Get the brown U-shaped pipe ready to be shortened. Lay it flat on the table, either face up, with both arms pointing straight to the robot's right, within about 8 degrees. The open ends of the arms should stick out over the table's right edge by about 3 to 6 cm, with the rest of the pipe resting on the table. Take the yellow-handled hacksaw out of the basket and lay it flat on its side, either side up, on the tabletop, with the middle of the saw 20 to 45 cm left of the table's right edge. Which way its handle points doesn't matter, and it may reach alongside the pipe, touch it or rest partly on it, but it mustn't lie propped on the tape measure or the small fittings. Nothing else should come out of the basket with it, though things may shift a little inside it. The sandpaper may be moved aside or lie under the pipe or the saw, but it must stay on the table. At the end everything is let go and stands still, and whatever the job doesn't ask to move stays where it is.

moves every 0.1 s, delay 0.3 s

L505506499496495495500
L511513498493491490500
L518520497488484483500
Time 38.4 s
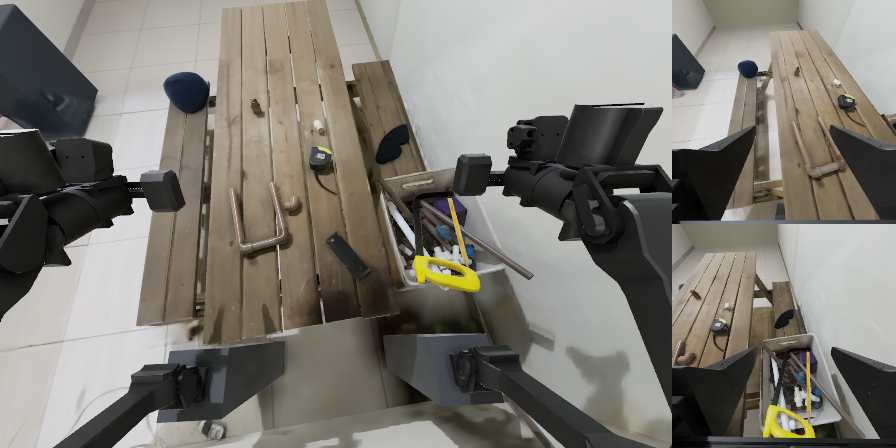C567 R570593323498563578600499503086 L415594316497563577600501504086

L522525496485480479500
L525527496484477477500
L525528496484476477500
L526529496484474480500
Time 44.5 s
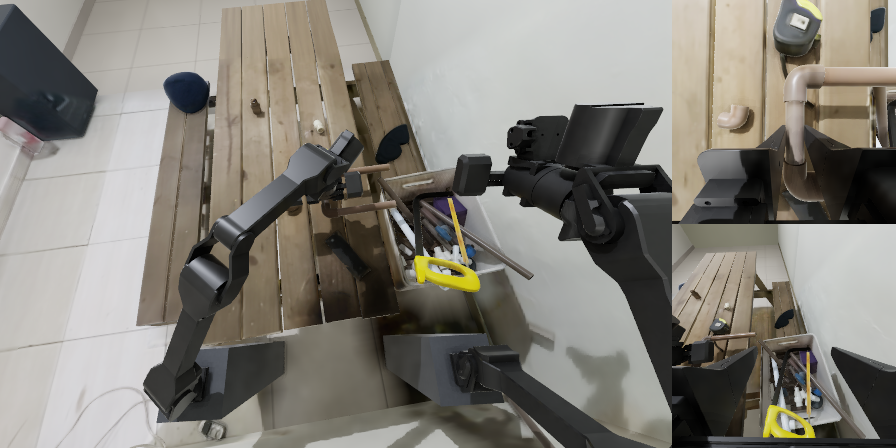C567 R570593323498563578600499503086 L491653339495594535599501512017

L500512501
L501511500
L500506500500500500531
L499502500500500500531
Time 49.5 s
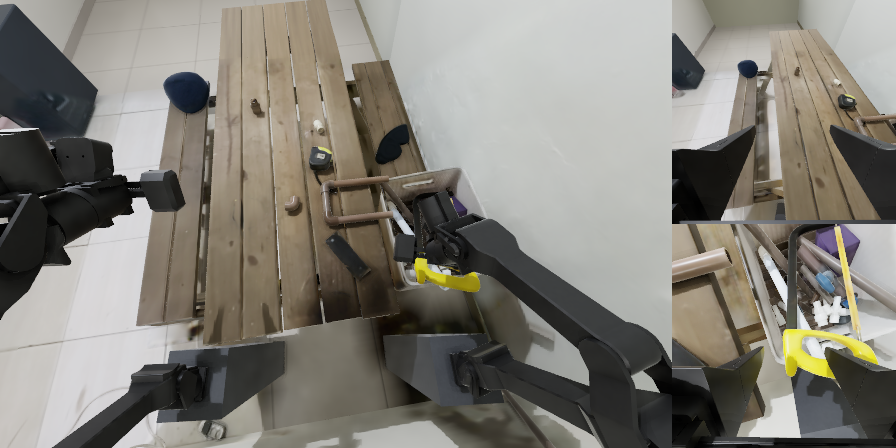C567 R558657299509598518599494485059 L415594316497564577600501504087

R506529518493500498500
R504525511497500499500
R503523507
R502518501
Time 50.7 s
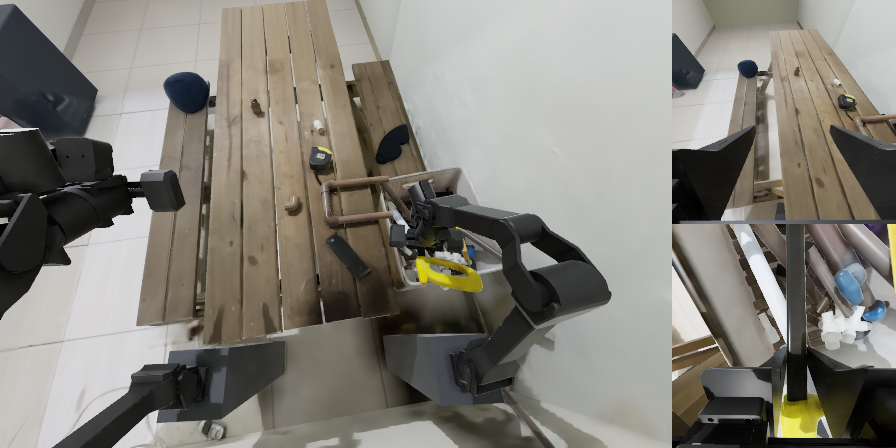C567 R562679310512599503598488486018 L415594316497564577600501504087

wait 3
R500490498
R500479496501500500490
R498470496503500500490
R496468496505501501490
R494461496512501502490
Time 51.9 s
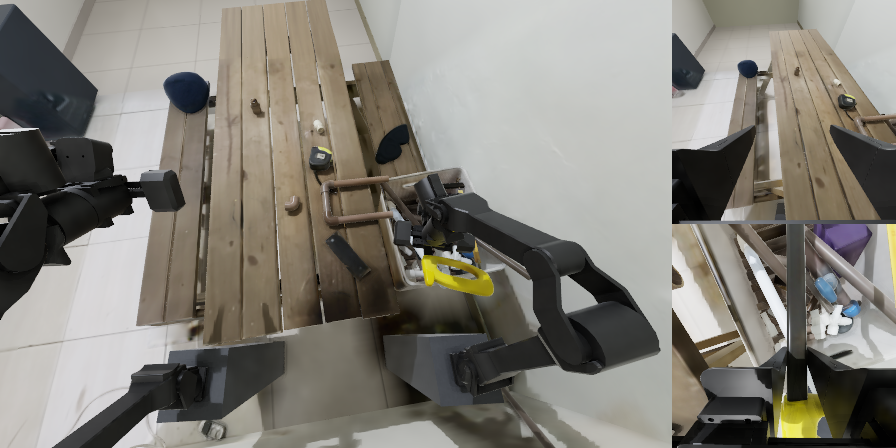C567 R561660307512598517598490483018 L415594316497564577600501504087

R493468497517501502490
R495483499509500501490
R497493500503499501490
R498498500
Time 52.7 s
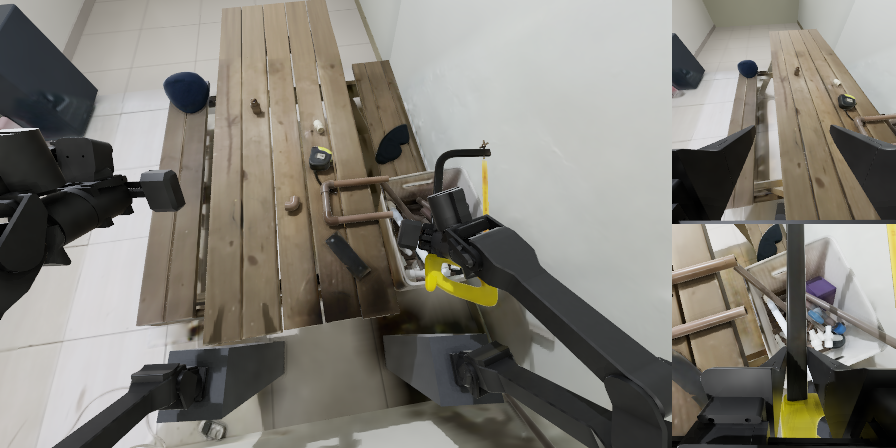C567 R558643305510588546598499479018 L415594316497564577600501504087

hold
hold
hold
hold
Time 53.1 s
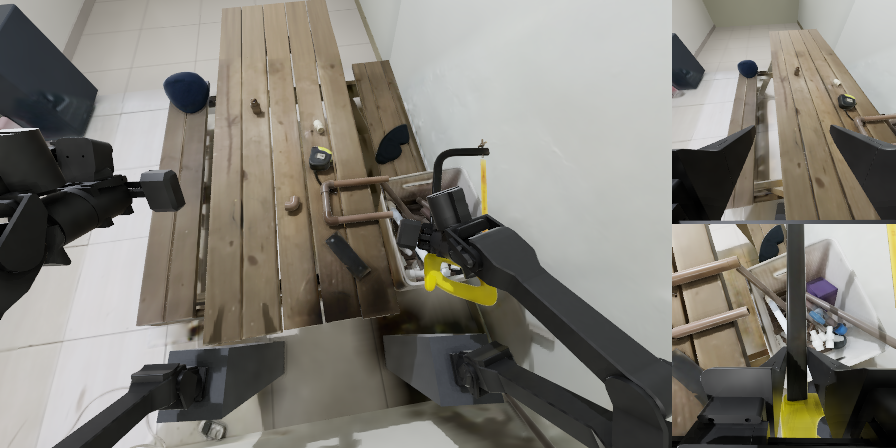C567 R558642305509588546598500480018 L415594316497564577600501504087

R486501497500496500490
R473501494500493500490
R455500491500488500490
R445500490500485500490
R438500488500483500490
R436500487500482501490
R435499487500482500490
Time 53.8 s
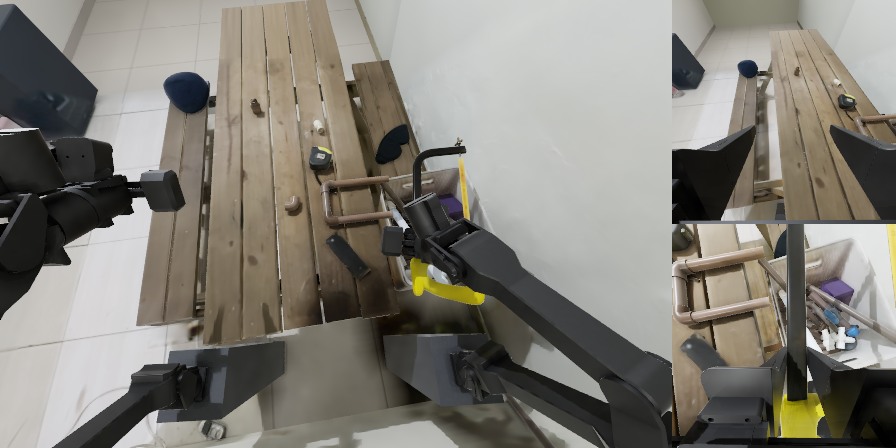C567 R542642302502588547600500495018 L415594316497564577600501504087

R435499487500482500490
R435499487500482500490
R436500487500482500490
R435500487500482500490
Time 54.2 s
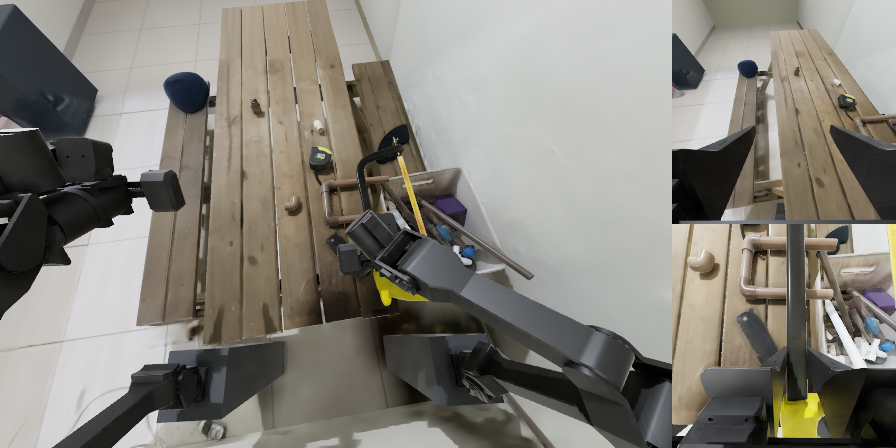C567 R516643296490588546598500521018 L415594316497564577600501504087

R435499487500482500490
R436499487500482500490
R436499486500482500490
R437500487500482500490
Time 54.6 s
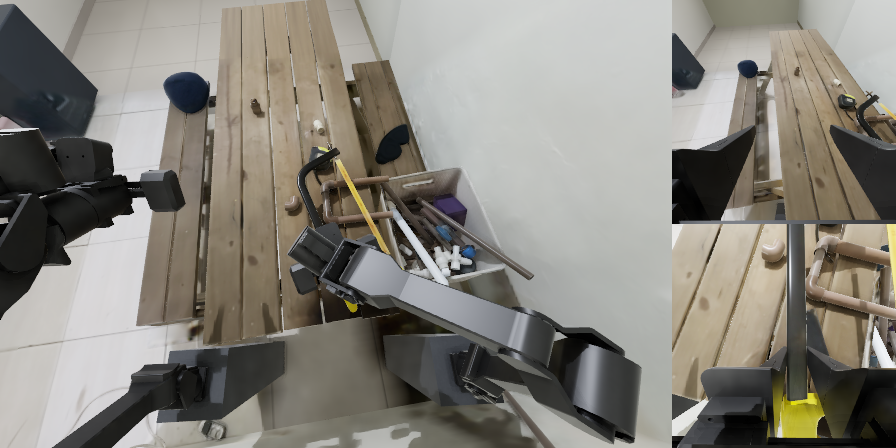C567 R490643291480588542590500544018 L415594316497564577600501504087

R437501487500483500490
R449509489500486500490
R460516492500489500490
R479527496500494500490
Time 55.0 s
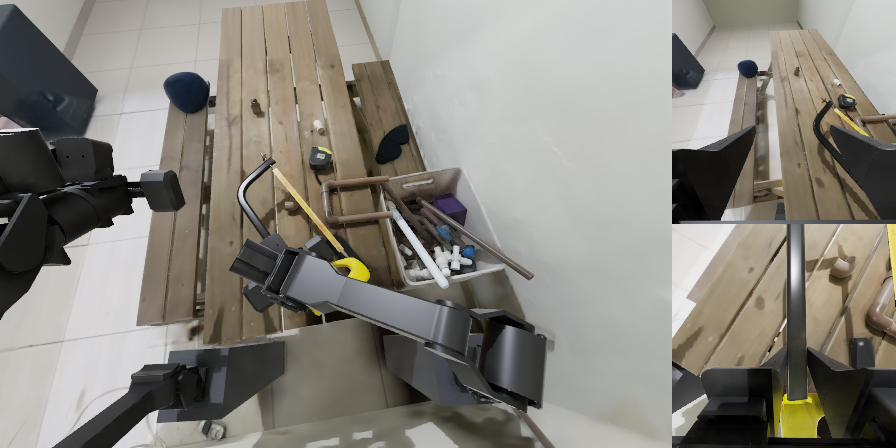C567 R465644285470589535576500565018 L415594316497564577600501504087

R491532500
R498528500
R500520501
R500513501
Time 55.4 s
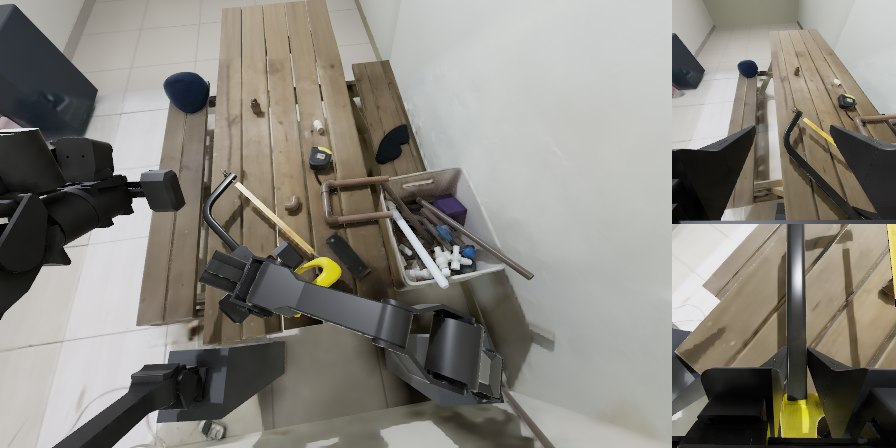C567 R454654283467589532569499573018 L415594316497564577600501504087

R499511501
R500507501
R500502500
hold
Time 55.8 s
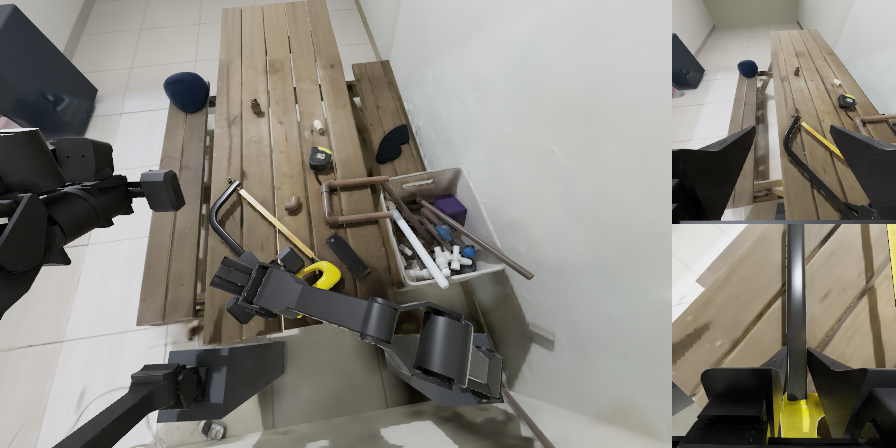C567 R454661283467589532569499573018 L415594316497564577600501504087

hold
R500499500500500501529
R499499500500500501529
R500500500500500500526
R501501500500500499505
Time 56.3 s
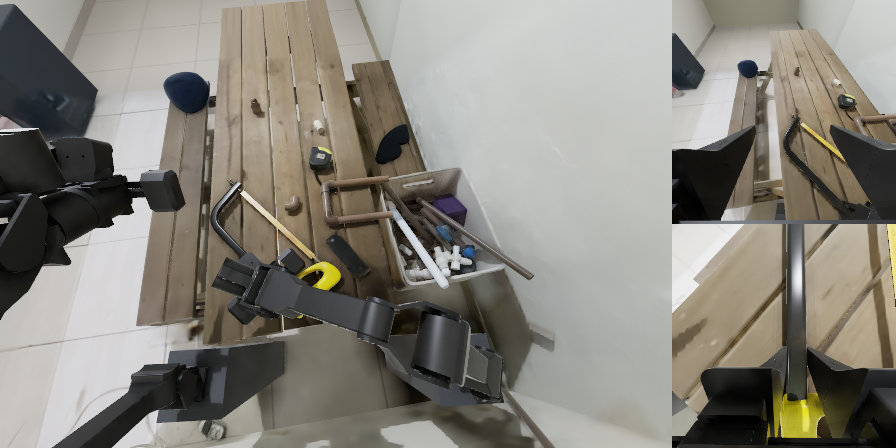C567 R454662283467589532569499573020 L415594316497564577600501504087

R501502500
hold
hold
hold
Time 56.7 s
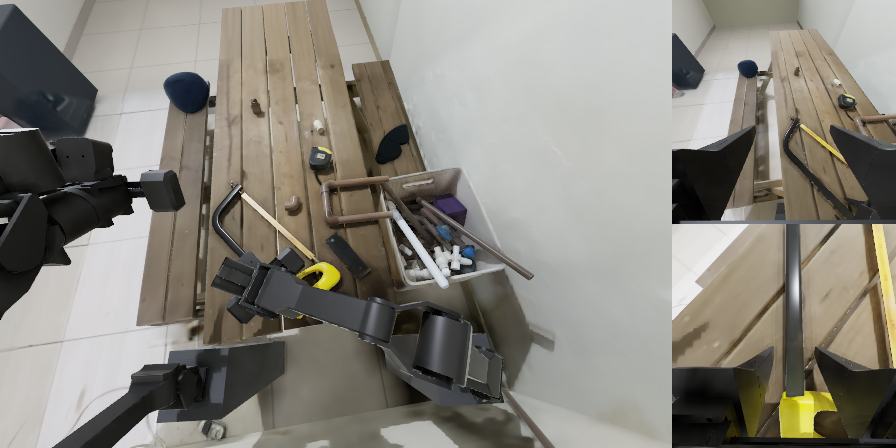C567 R454661283467588533569499572046 L415594316497564577600501504087

hold
R503487499
R506475497
R515463494500500501507
R522459490500500501507
R531459486500500500515
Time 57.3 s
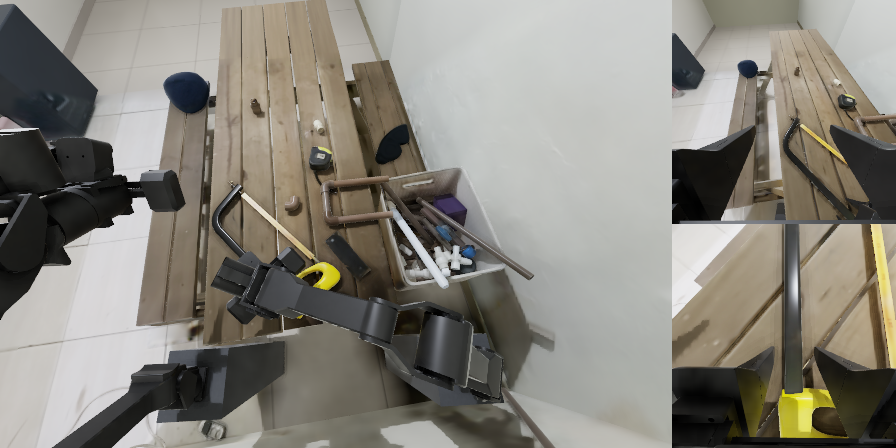C567 R455657283467589532569499572046 L415594316497564577600501504087

R537460484500500500511
R533468486500500500512
R526475489500500500505
R513487494
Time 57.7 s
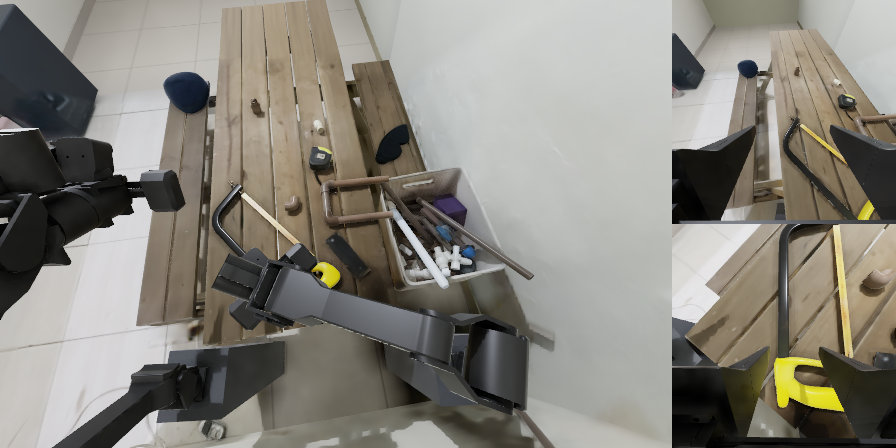C567 R466640278466588533569500572065 L415594316497564577600501504087

R504496498
hold
hold
hold
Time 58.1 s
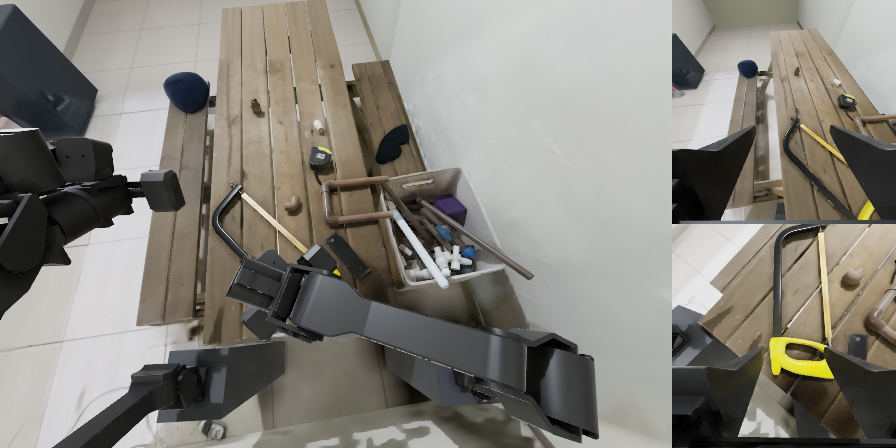C567 R473633276466588533569500572069 L415594316497564577600501504087

hold
hold
hold
hold
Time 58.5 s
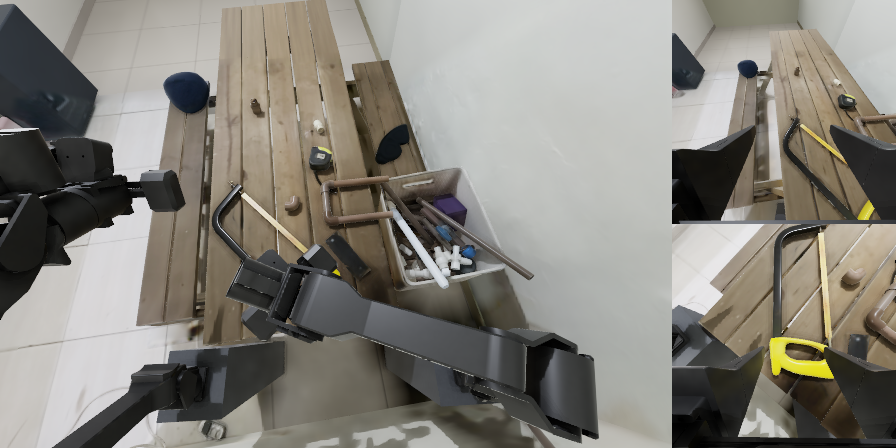C567 R473633276466588533569500572069 L415594316497564577600501504087

hold
hold
hold
hold
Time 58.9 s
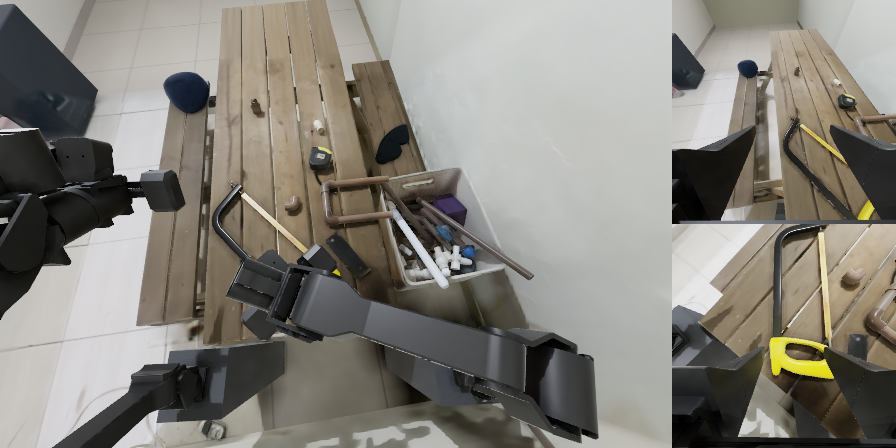C567 R473633276466588533569500572069 L415594316497564577600501504087

hold
hold
hold
hold
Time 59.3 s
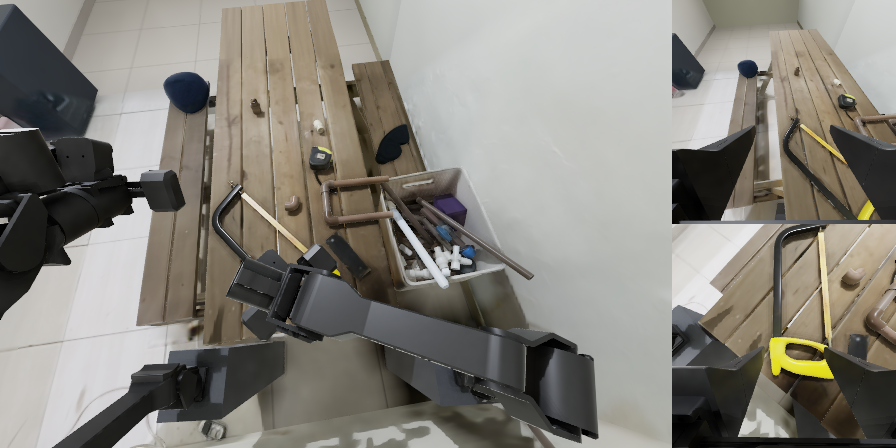C567 R473633276466588533569500572069 L415594316497564577600501504087

done
